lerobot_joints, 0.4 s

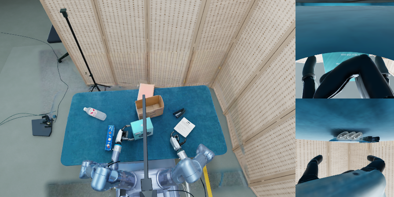R joints 27 -103 -26 -83 -72 104 -110, 331 -276 79, 73 -61 -31, 65 76 0, 98, tips 10 72 135, 5 155 140, -8 83 87, -26 81 81, -40 82 67. L joints -22 -111 -10 -75 74 72 -31, 375 117 77, 26 -96 11, 96 26 0, 103, tips 20 70 131, 30 164 132, 33 87 88, 41 86 64, 54 83 52. Camera -134 -13 1383, 54 -1 -84, -4 -100 -1
{"right_j1.pos": 27.2, "right_j2.pos": -103.2, "right_j3.pos": -26.2, "right_j4.pos": -82.5, "right_j5.pos": -72.4, "right_j6.pos": 104.4, "right_j7.pos": -109.8, "right_grip.pos": 94, "right_thumb_x.pos": 9.7, "right_thumb_y.pos": 72.2, "right_thumb_z.pos": 135.3, "right_index_x.pos": 4.6, "right_index_y.pos": 155.4, "right_index_z.pos": 140.4, "right_middle_x.pos": -8.5, "right_middle_y.pos": 82.6, "right_middle_z.pos": 87.2, "right_ring_x.pos": -25.8, "right_ring_y.pos": 81.1, "right_ring_z.pos": 81.4, "right_little_x.pos": -40.5, "right_little_y.pos": 82.2, "right_little_z.pos": 66.5, "left_j1.pos": -22.3, "left_j2.pos": -111.4, "left_j3.pos": -10.3, "left_j4.pos": -74.6, "left_j5.pos": 74.2, "left_j6.pos": 71.5, "left_j7.pos": -30.7, "left_grip.pos": 100, "left_thumb_x.pos": 19.9, "left_thumb_y.pos": 70.3, "left_thumb_z.pos": 131.4, "left_index_x.pos": 30.3, "left_index_y.pos": 164.0, "left_index_z.pos": 132.3, "left_middle_x.pos": 33.3, "left_middle_y.pos": 86.7, "left_middle_z.pos": 87.8, "left_ring_x.pos": 40.6, "left_ring_y.pos": 85.7, "left_ring_z.pos": 63.8, "left_little_x.pos": 54.0, "left_little_y.pos": 82.5, "left_little_z.pos": 51.5}

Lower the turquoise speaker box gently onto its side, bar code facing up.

{"right_j1.pos": 27.2, "right_j2.pos": -103.2, "right_j3.pos": -26.2, "right_j4.pos": -82.5, "right_j5.pos": -72.4, "right_j6.pos": 104.4, "right_j7.pos": -109.8, "right_grip.pos": 98, "right_thumb_x.pos": 9.6, "right_thumb_y.pos": 72.5, "right_thumb_z.pos": 135.1, "right_index_x.pos": 4.5, "right_index_y.pos": 154.9, "right_index_z.pos": 140.5, "right_middle_x.pos": -8.5, "right_middle_y.pos": 82.6, "right_middle_z.pos": 87.2, "right_ring_x.pos": -25.8, "right_ring_y.pos": 81.1, "right_ring_z.pos": 81.4, "right_little_x.pos": -40.5, "right_little_y.pos": 82.2, "right_little_z.pos": 66.5, "left_j1.pos": -24.1, "left_j2.pos": -114.5, "left_j3.pos": -12.2, "left_j4.pos": -74.2, "left_j5.pos": 72.1, "left_j6.pos": 71.0, "left_j7.pos": -27.7, "left_grip.pos": 99, "left_thumb_x.pos": 19.9, "left_thumb_y.pos": 70.3, "left_thumb_z.pos": 131.4, "left_index_x.pos": 30.3, "left_index_y.pos": 164.0, "left_index_z.pos": 132.3, "left_middle_x.pos": 33.3, "left_middle_y.pos": 86.7, "left_middle_z.pos": 87.7, "left_ring_x.pos": 40.6, "left_ring_y.pos": 85.7, "left_ring_z.pos": 63.8, "left_little_x.pos": 54.0, "left_little_y.pos": 82.5, "left_little_z.pos": 51.5}
